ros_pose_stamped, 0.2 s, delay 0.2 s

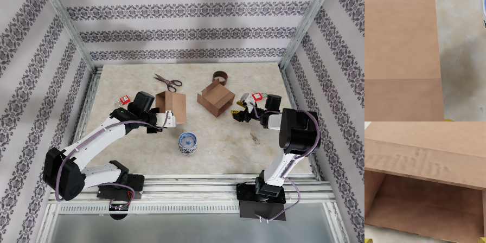R 393 -203 81, 51 78 -37, 85 -52 7, 53. L 237 120 158, 37 -53 -77, -92 -9 -38, 2. Camera -193 -7 925, 50 6 -87, 9 -100 -2
right_pose: {position: {x: 0.3927, y: -0.2031, z: 0.0806}, orientation: {x: -0.712, y: -0.419, z: -0.504, w: 0.251}}
right_gripper: {position: 0.0534}
left_pose: {position: {x: 0.2372, y: 0.1199, z: 0.1577}, orientation: {x: 0.657, y: -0.672, z: 0.337, w: 0.055}}
left_gripper: {position: 0.0022}

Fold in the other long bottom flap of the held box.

right_pose: {position: {x: 0.4074, y: -0.2157, z: 0.0667}, orientation: {x: -0.747, y: -0.371, z: -0.490, w: 0.254}}
right_gripper: {position: 0.0530}
left_pose: {position: {x: 0.2303, y: 0.1460, z: 0.1601}, orientation: {x: 0.748, y: -0.622, z: 0.230, w: 0.016}}
left_gripper: {position: 0.0000}
